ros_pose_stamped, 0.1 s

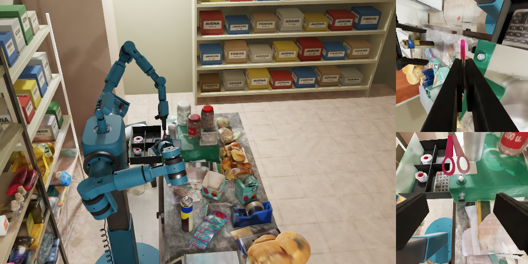R 321 134 234, -3 74 -67, 100 -2 -6, 72. L 305 292 252, 1 -68 -73, -17 72 -68, 3. Camera 341 -1552 1530, 8 81 -58, 100 -9 0
right_pose: {position: {x: 0.3212, y: 0.1338, z: 0.2341}, orientation: {x: -0.660, y: -0.633, z: -0.269, w: 0.302}}
right_gripper: {position: 0.0716}
left_pose: {position: {x: 0.3054, y: 0.2918, z: 0.2517}, orientation: {x: 0.082, y: -0.926, z: 0.367, w: 0.025}}
left_gripper: {position: 0.0033}

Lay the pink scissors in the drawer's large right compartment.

right_pose: {position: {x: 0.3211, y: 0.1338, z: 0.2340}, orientation: {x: -0.660, y: -0.633, z: -0.269, w: 0.302}}
right_gripper: {position: 0.0720}
left_pose: {position: {x: 0.2684, y: 0.3439, z: 0.2340}, orientation: {x: 0.118, y: -0.907, z: 0.402, w: 0.039}}
left_gripper: {position: 0.0000}
